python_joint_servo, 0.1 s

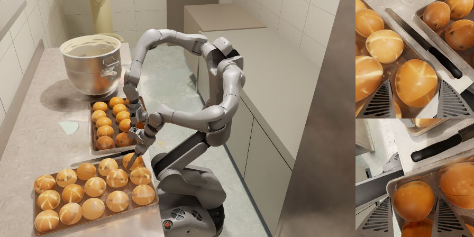R joints 26 -16 -132 -87 96 -56 25, 194 -76 41, -14 6 -99, 90 -40 -15, 111. L joints 9 59 87 -108 -93 58 14, 299 136 44, 32 -28 -90, -67 -75 0, 119. Base. Camera 511 1461 1227, -28 -78 -56, -94 33 0
right.servo_j([0.449, -0.288, -2.303, -1.513, 1.677, -0.980, 0.436])
right.gripper.move(0.111)
left.servo_j([0.149, 1.035, 1.512, -1.885, -1.615, 1.009, 0.237])
left.gripper.move(0.119)
base.move(0.000, 0.000, 0.000)

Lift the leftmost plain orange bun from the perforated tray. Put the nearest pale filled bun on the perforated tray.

right.servo_j([0.449, -0.288, -2.303, -1.510, 1.665, -0.980, 0.444])
right.gripper.move(0.093)
left.servo_j([0.149, 1.026, 1.512, -1.873, -1.615, 1.011, 0.232])
left.gripper.move(0.095)
